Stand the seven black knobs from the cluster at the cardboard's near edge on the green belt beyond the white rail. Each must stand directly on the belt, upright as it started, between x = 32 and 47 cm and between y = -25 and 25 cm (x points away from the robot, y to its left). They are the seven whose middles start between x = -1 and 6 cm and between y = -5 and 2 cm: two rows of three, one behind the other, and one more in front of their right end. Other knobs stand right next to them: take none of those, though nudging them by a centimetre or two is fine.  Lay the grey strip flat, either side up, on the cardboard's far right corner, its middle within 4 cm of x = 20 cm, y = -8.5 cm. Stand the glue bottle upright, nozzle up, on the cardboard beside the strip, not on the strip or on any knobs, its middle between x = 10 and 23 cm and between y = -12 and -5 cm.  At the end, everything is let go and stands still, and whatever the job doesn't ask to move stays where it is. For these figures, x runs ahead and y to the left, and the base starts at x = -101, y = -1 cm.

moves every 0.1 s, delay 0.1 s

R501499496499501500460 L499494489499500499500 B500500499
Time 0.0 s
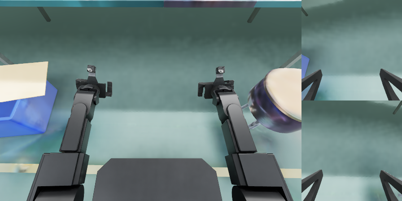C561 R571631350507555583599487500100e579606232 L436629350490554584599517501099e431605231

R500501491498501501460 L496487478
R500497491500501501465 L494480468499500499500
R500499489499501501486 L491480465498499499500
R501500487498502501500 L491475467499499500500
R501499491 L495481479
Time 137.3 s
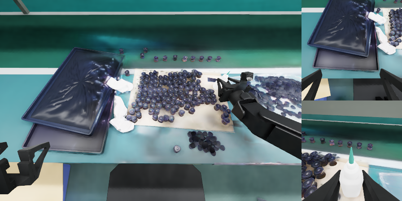C560 R576616342484521596599500517036e629570246 L426584267500570571600500500099e447594171

R499505502
R500504501
R500504500
R500503500
R500503501
R500503501
R500503500
R500503500
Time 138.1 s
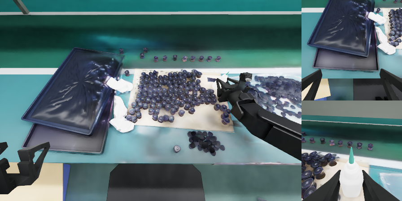C560 R576617342483519597599500517036e628571246 L426584267500570571600500500099e447594171

R501502500
R501502500
R501502500
R501502500
R501502500
R503500490499500500529
R505497480499500500529
R505491471499500500520
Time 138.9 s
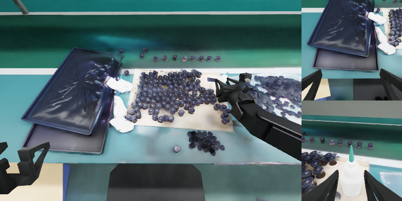C560 R576618341484520597599500517053e629570245 L426584267500570571600500500099e447594171

R506482470
R506473470
R506469468
R506466472
R504467477
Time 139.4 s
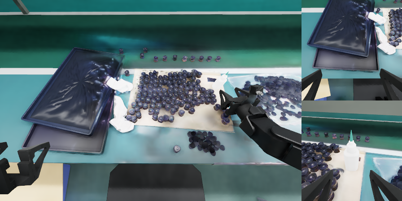C560 R579614326484523596599499516063e634565237 L426584267500570571600500500099e447594171

R501475488
R500484495
R501488500
R502489500
R502491500
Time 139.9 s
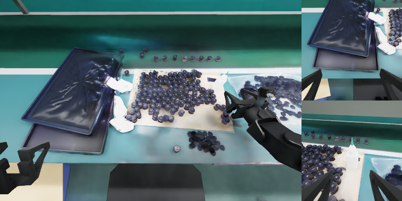C560 R579609321483522596599500517063e637560234 L426584267500570571600500500099e447594171

R502495500
R500497500
Re499501496
hold
hold
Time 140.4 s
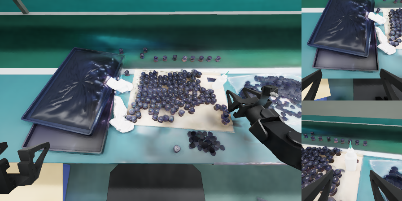C560 R580607321484521596599500516063e638559234 L426584267500570571600500500099e447594171

R498500500
R498500500
hold
hold
hold
hold
